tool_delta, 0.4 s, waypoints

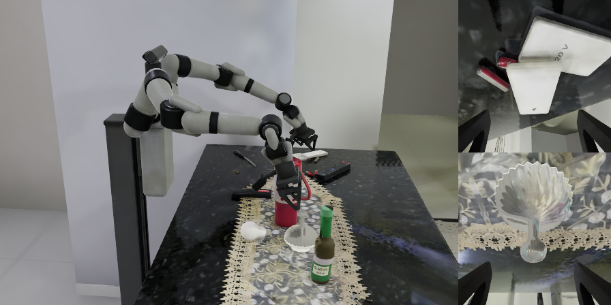R 201 642 1332, 34 94 -5, 15 0 99, 65. L 352 735 2102, 36 87 33, -60 -5 80, 69. Camera 800, 0 34 94, 100 0 0

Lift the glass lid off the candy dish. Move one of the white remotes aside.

R495499516501500501479 L506501515500500501501
